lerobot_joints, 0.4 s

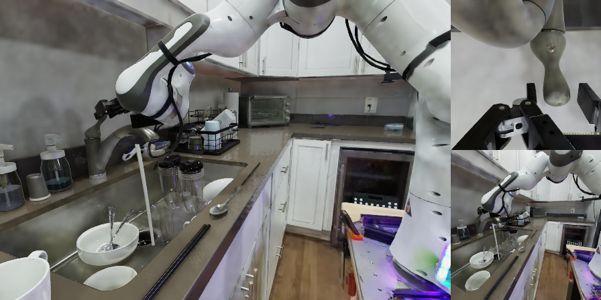R joints -8 39 14 -96 22 204 -25, 866 -23 219, 91 -4 -41, 5 100 0, 46. Camera 239 534 278, 35 -91 -23, -93 -36 0
{"j1.pos": -8.4, "j2.pos": 39.4, "j3.pos": 14.1, "j4.pos": -96.4, "j5.pos": 21.7, "j6.pos": 203.7, "j7.pos": -25.0, "grip.pos": 52}

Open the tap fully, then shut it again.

{"j1.pos": -8.4, "j2.pos": 39.4, "j3.pos": 14.1, "j4.pos": -96.4, "j5.pos": 21.7, "j6.pos": 203.9, "j7.pos": -25.0, "grip.pos": 7}
